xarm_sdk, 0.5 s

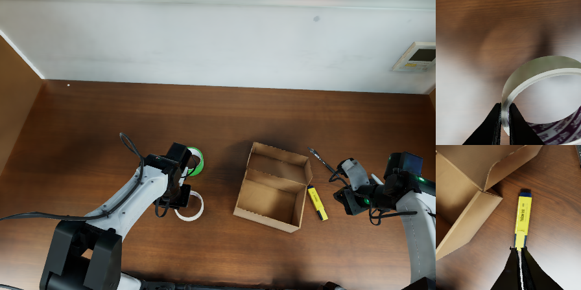R 277 -302 136, 25 28 -93, 42 -89 -15, 5. L 253 171 67, -6 2 -100, -8 -100 -1, 8. Camera 69 33 848, 45 2 -89, 5 -100 0
right.set_servo_cartesian([277.3, -301.5, 135.7, -170.6, -19.8, 22.3])
right.set_gripper_position(45)
left.set_servo_cartesian([252.8, 170.9, 66.9, -179.2, 3.6, -4.7])
left.set_gripper_position(73)

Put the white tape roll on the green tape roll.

right.set_gripper_position(0)
left.set_servo_cartesian([254.4, 170.4, 68.0, -179.3, 3.3, -4.7])
left.set_gripper_position(34)
